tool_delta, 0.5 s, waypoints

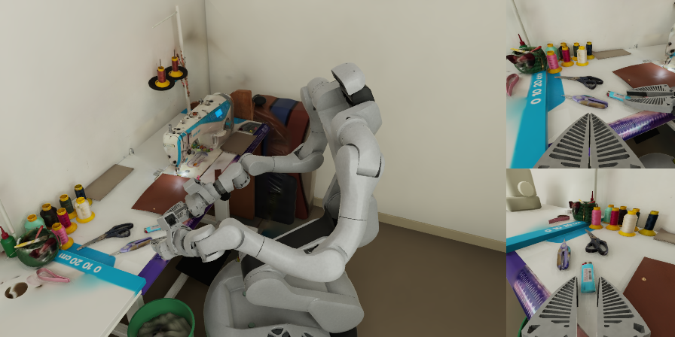R -339 1037 1149, -84 45 -31, -34 0 94, 37. L -329 962 968, -62 56 55, 67 0 74, 0. Base. Camera 1057, 0 56 83, 100 0 0

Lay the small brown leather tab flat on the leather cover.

R512532457499500502508 L500500500499499500500 B500500500
